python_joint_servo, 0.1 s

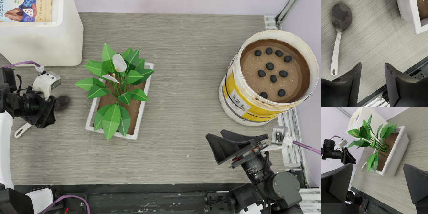R joints 22 15 40 -27 -6 48, 169 -188 319, 88 47 -3, 30 -60 -74, 89. L joints 13 80 72 -68 26 43, 263 312 168, 29 -38 -88, -58 -80 15, 36. Camera 3 0 1054, 31 -4 -95, -1 -100 4
right.servo_j([0.379, 0.260, 0.705, -0.474, -0.111, 0.837])
right.gripper.move(0.089)
left.servo_j([0.225, 1.402, 1.260, -1.195, 0.449, 0.756])
left.gripper.move(0.036)

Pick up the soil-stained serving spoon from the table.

left.servo_j([0.221, 1.530, 1.325, -1.230, 0.340, 0.877])
